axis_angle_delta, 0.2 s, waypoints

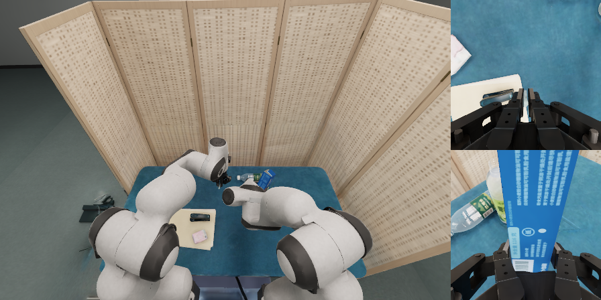R 454 -148 181, 46 -47 -75, -71 -70 1, 45. L 466 60 270, 2 2 -100, -16 -99 -2, 7. Camera -101 -14 1144, 68 5 -73, 5 -100 -2

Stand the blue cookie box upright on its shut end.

right position: -1.9 5.4 -0.1; rotation: -0.31 -0.50 0.81 32.1; gripper: 0.5
left position: 0.0 -5.7 -0.8; rotation: -0.31 0.47 -0.83 2.5; gripper: 0.0
